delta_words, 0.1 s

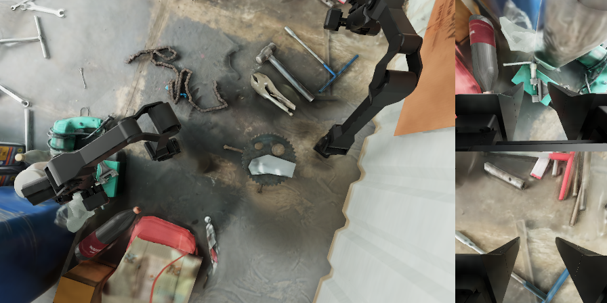R 421 790 504, 6 94 33, 99 0 -17, 59. L -479 693 -75, -39 90 -21, -49 -1 87, 40. Camera 861, -3 100 4, 100 3 0

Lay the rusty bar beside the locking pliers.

R right 76 down 19 away 21 cw 12 open 2 L right 0 close 1
